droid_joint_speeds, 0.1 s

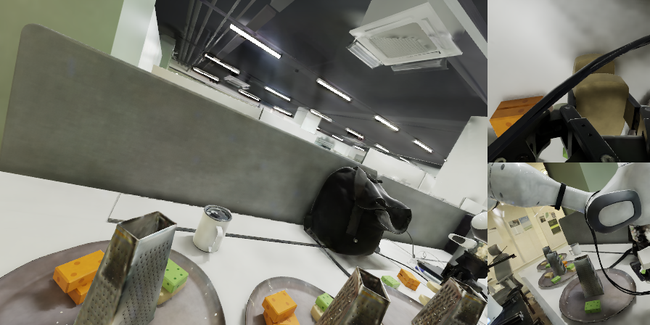R joints -62 57 19 -76 -10 131 -87, 516 -529 73, 11 9 -99, -66 75 -1, 50. Camera 312 513 346, 88 -45 -16, -37 -86 36

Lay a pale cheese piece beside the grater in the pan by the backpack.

[0.01, 0.02, 0.00, 0.01, 0.00, 0.01, 0.00, 0.89]
